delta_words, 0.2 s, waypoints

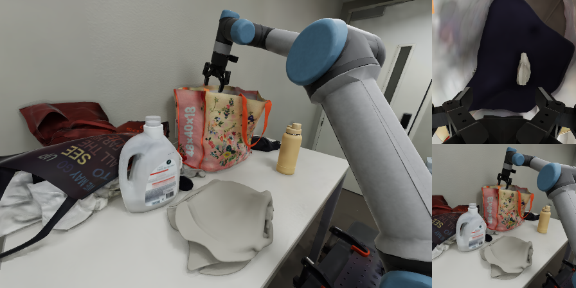R -15 1 878, -18 95 26, 77 30 -56, 85. Camera 400, 2 31 95, 100 -7 0

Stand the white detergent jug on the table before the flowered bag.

R left 23 up 42 near 36 tipaway 1 cw 3 tipleft 2 close 1
